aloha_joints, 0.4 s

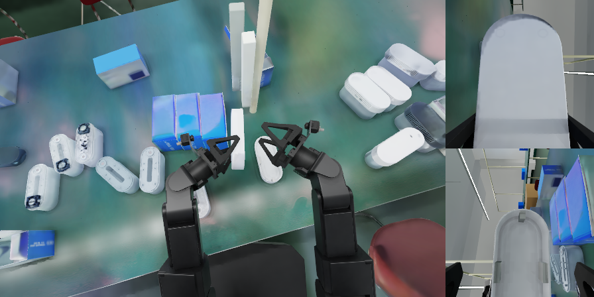R joints -17 2 7 -97 -93 -24 47, 495 -27 231, 57 82 -2, 0 -2 -100, 99. L joints 11 9 4 107 75 28 -58, 467 52 228, 65 -75 -7, 2 -7 100, 71. Camera 267 41 763, 33 7 -94, 4 -100 -6
[0.196, 0.155, 0.075, 1.862, 1.305, 0.482, -1.019, 0.71, -0.300, 0.029, 0.131, -1.699, -1.621, -0.419, 0.825, 0.99]

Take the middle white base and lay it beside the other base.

[0.206, 0.148, 0.029, 1.814, 1.406, 0.454, -0.939, 0.30, -0.302, 0.030, 0.126, -1.696, -1.624, -0.420, 0.827, 1.00]
